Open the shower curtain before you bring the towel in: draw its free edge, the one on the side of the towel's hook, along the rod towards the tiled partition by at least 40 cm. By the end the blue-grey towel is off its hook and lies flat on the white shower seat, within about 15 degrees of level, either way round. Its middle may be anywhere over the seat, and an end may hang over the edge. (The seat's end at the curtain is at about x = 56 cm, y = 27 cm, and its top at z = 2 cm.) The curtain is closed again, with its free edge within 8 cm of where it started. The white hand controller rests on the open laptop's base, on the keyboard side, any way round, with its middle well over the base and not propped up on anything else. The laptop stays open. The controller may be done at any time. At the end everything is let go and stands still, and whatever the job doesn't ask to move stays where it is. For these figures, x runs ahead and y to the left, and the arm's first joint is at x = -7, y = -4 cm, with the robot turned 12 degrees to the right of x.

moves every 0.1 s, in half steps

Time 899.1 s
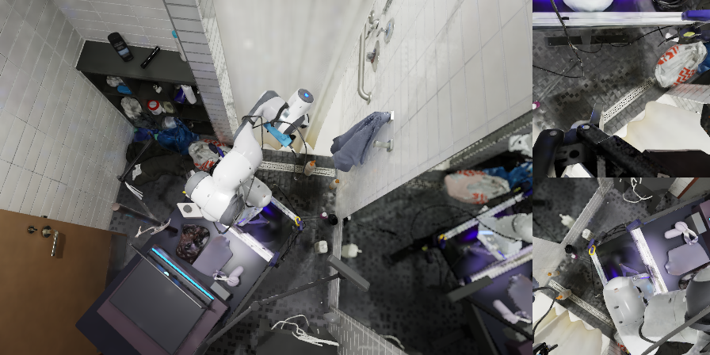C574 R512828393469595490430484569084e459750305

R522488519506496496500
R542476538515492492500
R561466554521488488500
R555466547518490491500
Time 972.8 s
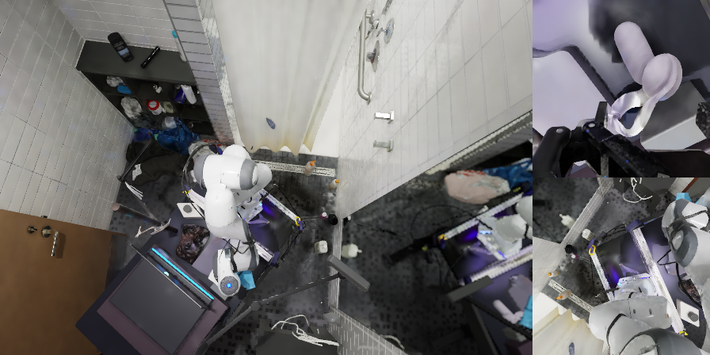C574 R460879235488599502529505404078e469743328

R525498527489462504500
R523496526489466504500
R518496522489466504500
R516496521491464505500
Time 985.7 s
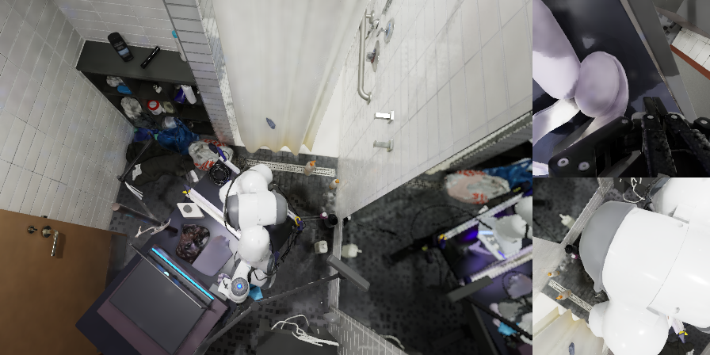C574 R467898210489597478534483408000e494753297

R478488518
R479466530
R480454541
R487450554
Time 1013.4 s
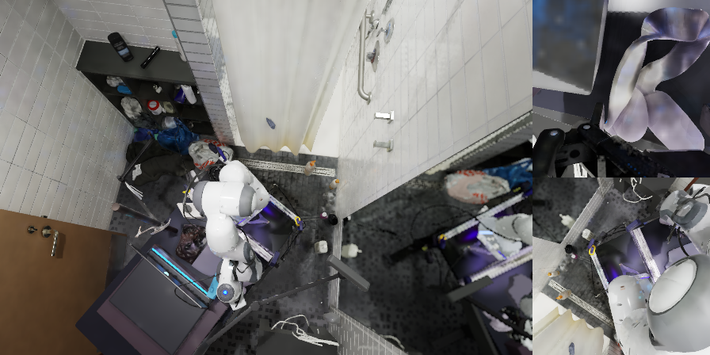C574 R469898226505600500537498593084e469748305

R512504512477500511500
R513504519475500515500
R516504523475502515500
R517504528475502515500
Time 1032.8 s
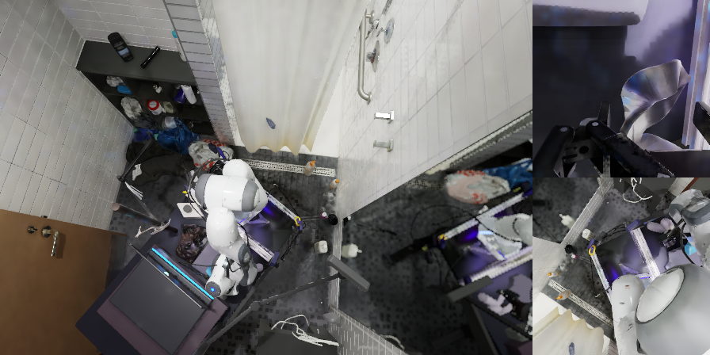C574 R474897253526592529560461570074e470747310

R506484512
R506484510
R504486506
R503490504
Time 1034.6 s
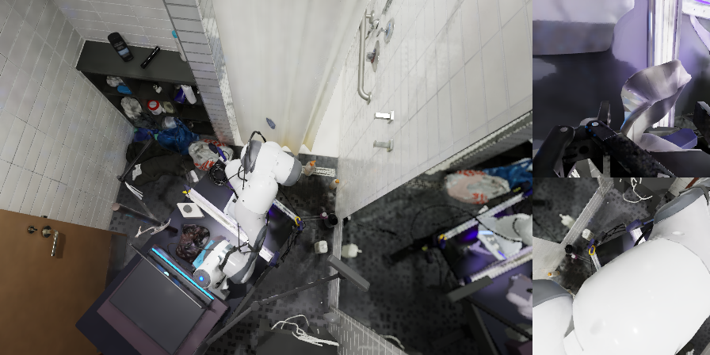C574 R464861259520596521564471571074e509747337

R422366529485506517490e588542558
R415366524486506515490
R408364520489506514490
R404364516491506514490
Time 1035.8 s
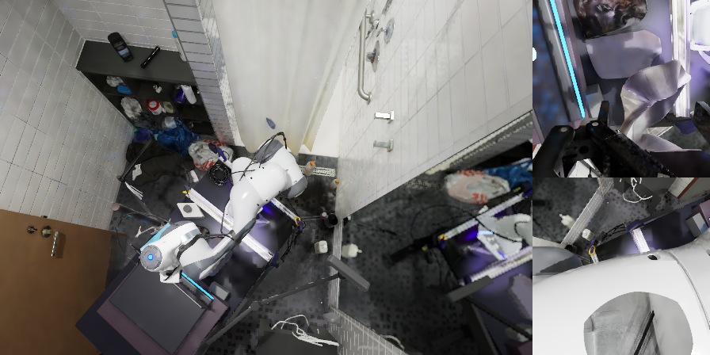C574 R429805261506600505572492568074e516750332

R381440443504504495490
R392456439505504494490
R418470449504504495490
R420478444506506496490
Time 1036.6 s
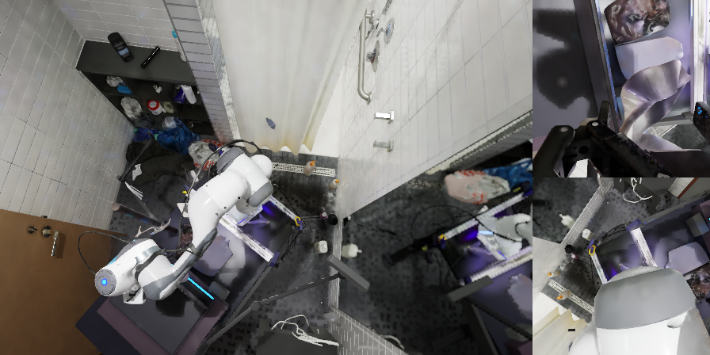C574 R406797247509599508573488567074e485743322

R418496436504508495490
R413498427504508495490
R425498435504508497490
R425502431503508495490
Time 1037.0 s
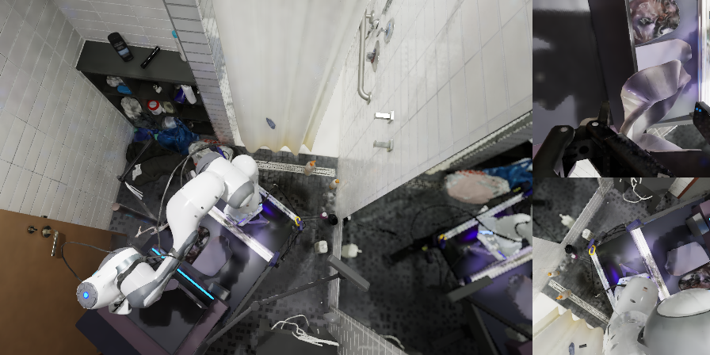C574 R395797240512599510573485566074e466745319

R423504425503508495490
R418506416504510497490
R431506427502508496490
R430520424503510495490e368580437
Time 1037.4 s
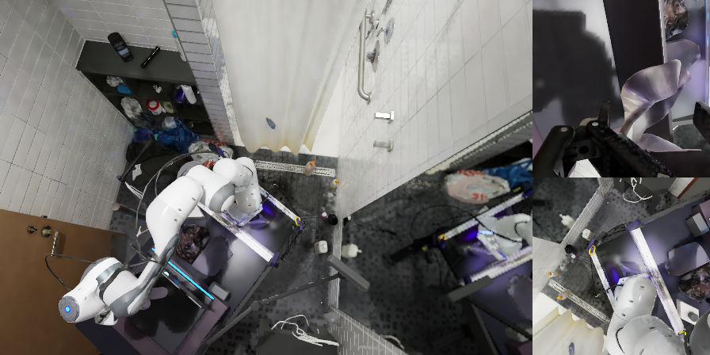C574 R387798234513598512574482565074e452750315

R428530423503510495490
R423536416503510495490
R440532427503510495490
R449548431503510493490
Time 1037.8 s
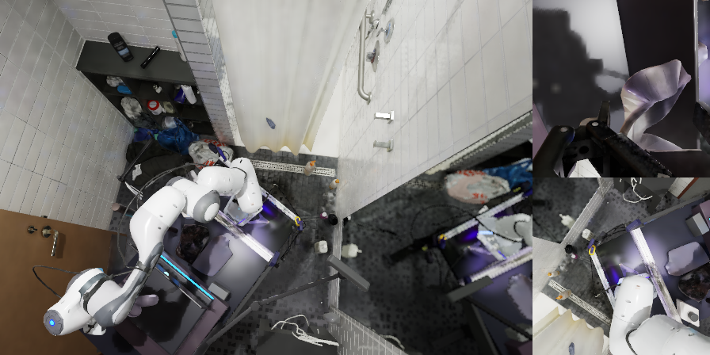C574 R377802226517597515574478564074e436762306

R452564437503510493490
R452574439505510494490
R460586445505510494490
R471596450505510494490
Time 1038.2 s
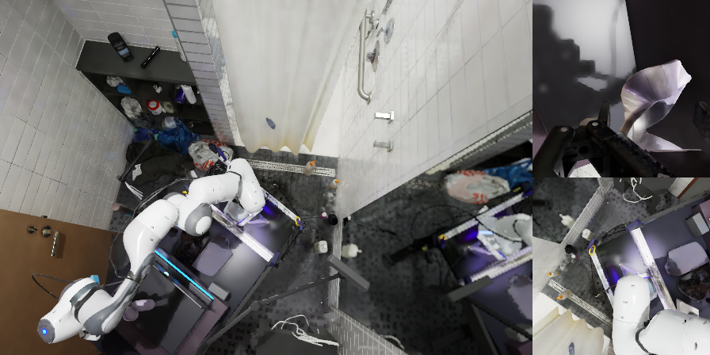C574 R372811222522596517573472562074e429773296

R479598457506508496490
R484596468506508496490
R489594472507508499490
R491592473506508501490
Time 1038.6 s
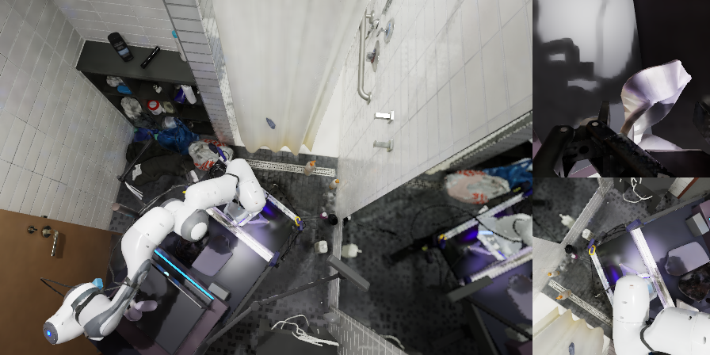C574 R370827220529593520572464560074e425783292

R491596473508506502490
R492600476508506502490e484542483
R491600478508506502490
R492602476505506503490
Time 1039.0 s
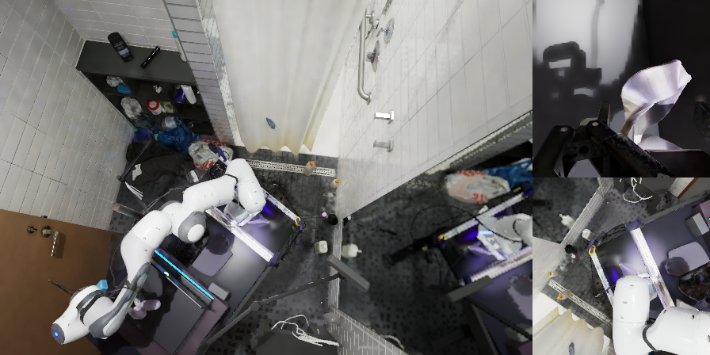C574 R370839219533592524571460558074e422787291

R494604475505506503490
R495590478505504504490
R497590479502504505490
R499588479501504507490
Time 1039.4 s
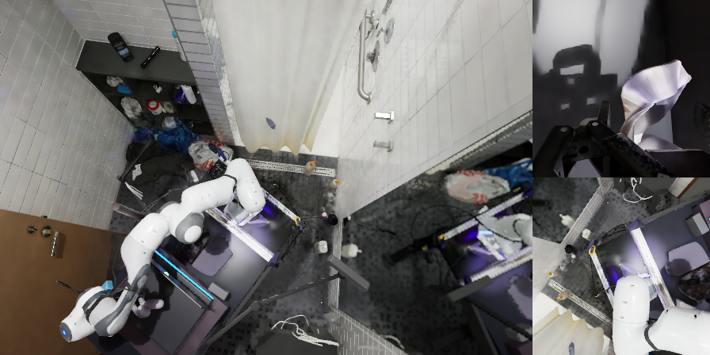C574 R369854218536590525570457557074e419792291

R500576482501504507490
R501570485503504508490
R502562483502502510490
R501556480502502510490
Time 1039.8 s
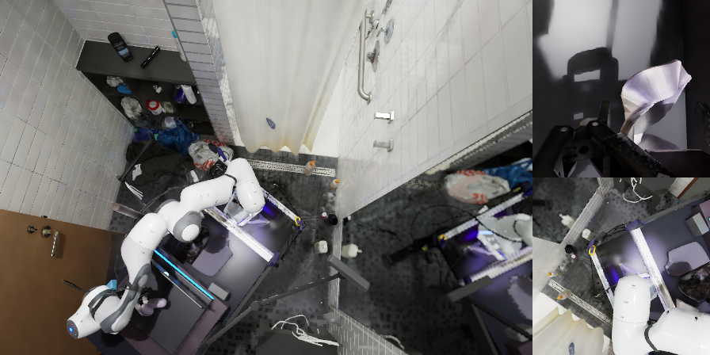C574 R369863218536590525570456557074e418793293

R501550480502502510490
R500542482502504510490
R499532484500504509490
R497530483500504509490
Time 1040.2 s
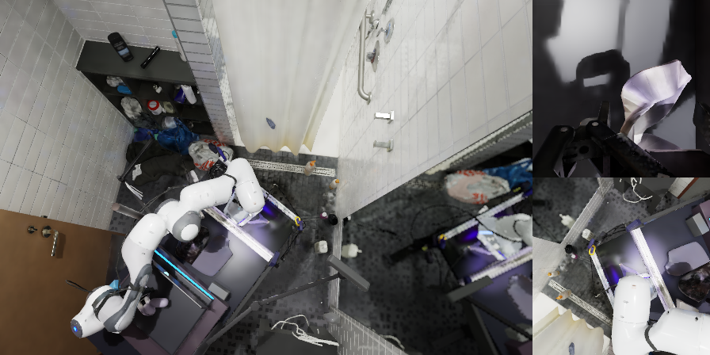C574 R369868218536590525570456556074e417793293

R497528483500502509490
R500530482500502509490
R500532482502502510490
R500532482502502510490
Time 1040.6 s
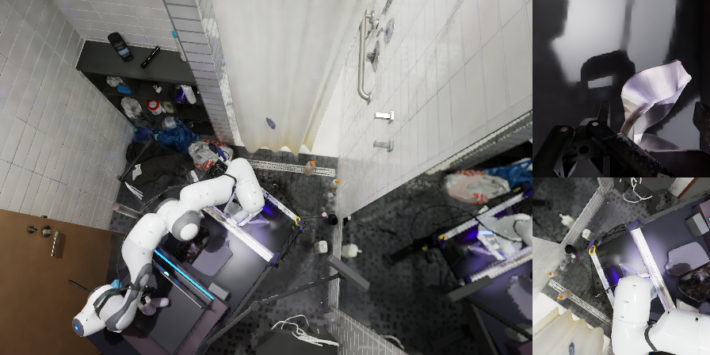C574 R369870218536590525570456557074e417793294

R499528484502502510490
R497522483500502509490
R497518483500504509490
R497514483500504509490
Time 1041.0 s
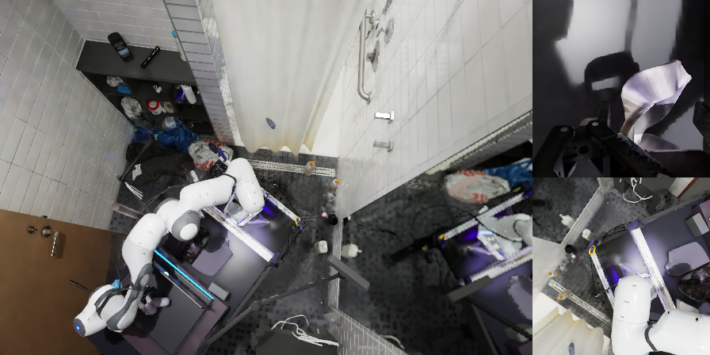C574 R369871218536590525570457557074e417794294

R497514483500502509490
R500514482501502507490
R501512485501502507490
R502508487
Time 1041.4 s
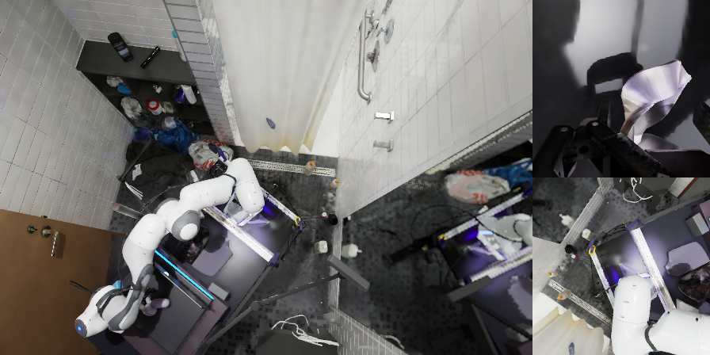C574 R369873217534591525572458556074e417794294

R500504491
R500502496
R499502497
hold
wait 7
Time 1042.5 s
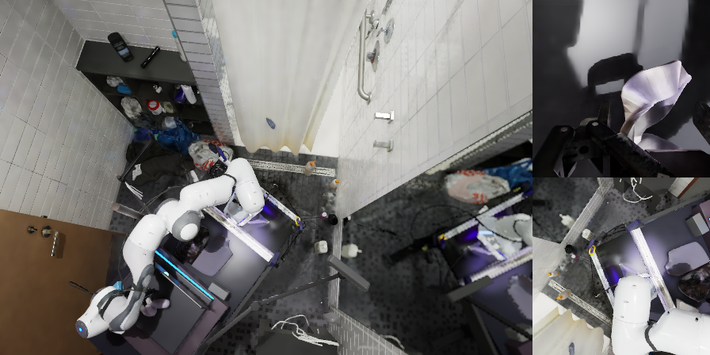C574 R369873217533591525572459556074e417794294

R499502497500500500514
R499502497500500500510
R499502497500500500510
R500502500502500501506
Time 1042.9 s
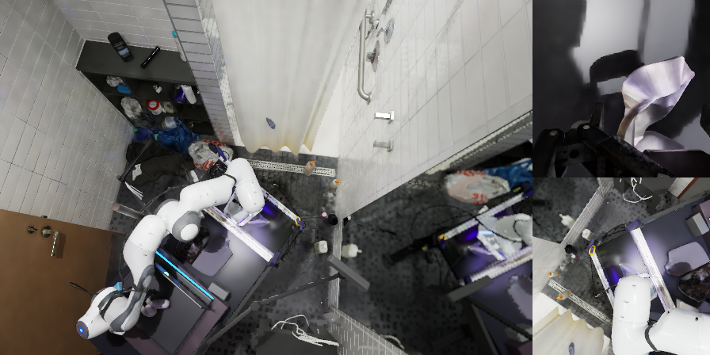C574 R369873215532592524573460556084e417794293

R499498506
R497496510
R496494509
R496494509
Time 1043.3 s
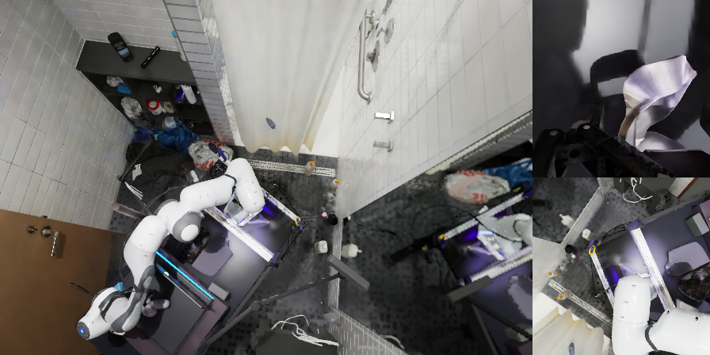C574 R369874215532592525573460555084e417794293

R498494508
R501494507
R504496506
R493486510
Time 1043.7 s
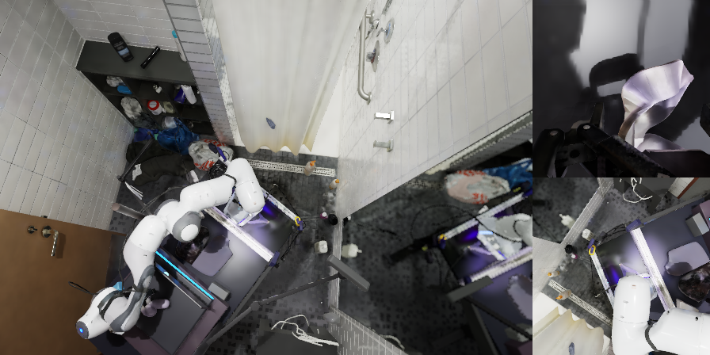C574 R369873216532591525573459555084e417794293

R481474511
R471458515
R466448515
R468434511
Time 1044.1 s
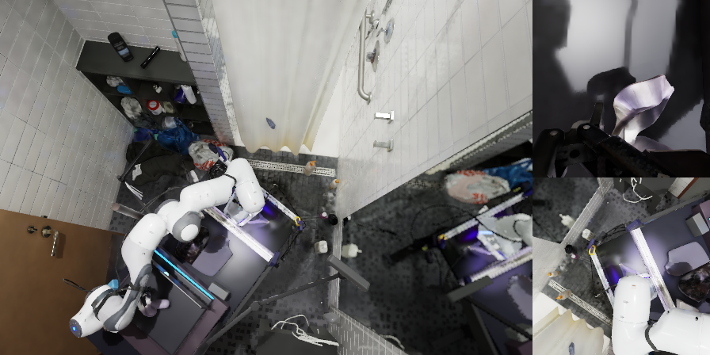C574 R365867219532591526573459554084e417794293

R472424507
R484410497494496504500
R493400488489496508500e514464507
R502392486488496512500
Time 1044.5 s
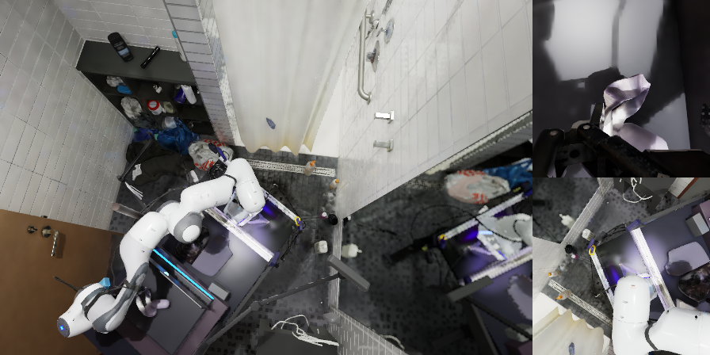C574 R362854220531592523574462555084e419792292

R510380489489496514500
R510410498492496512500
R511448505497498507500
R512484508
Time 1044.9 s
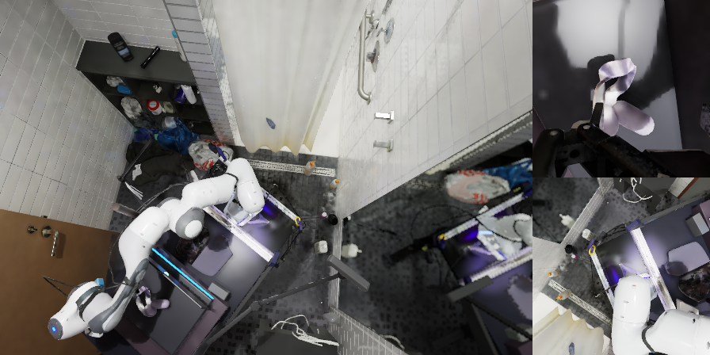C574 R362840219525595518576469558084e421786294

R511504505
R511510501
R508506497
R507502495
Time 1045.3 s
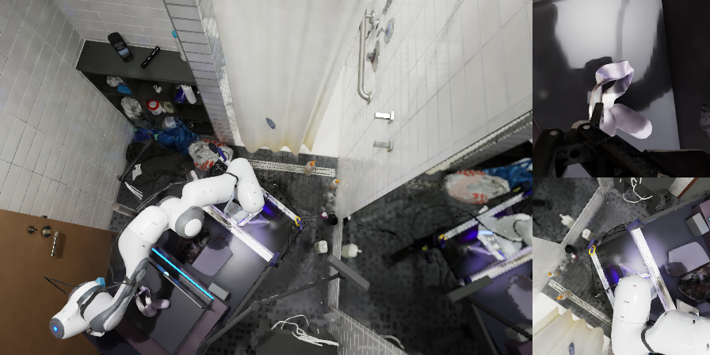C574 R362841219525595519575468558084e421785295

R506498496
R505496498
R503496499
hold
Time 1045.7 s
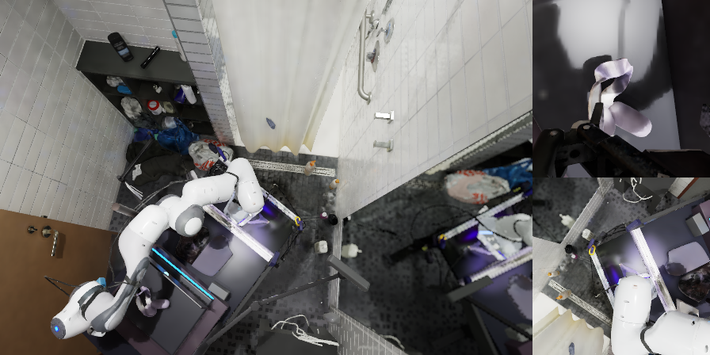C574 R363840219525595519575469558084e421783296

hold
hold
hold
hold
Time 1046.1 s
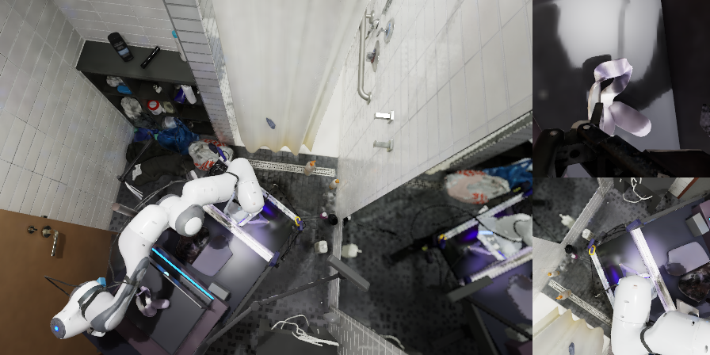C574 R363840219525595519575469558084e421783296

hold
hold
hold
hold
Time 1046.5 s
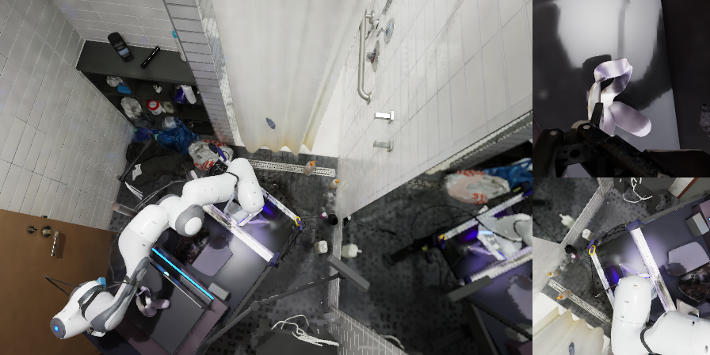C574 R363840219525595519575469558084e421783296

hold
hold
hold
hold
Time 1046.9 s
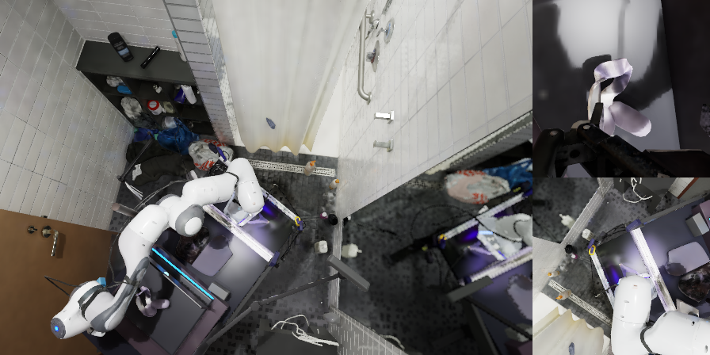C574 R363841219525595519575469558084e421783296

done
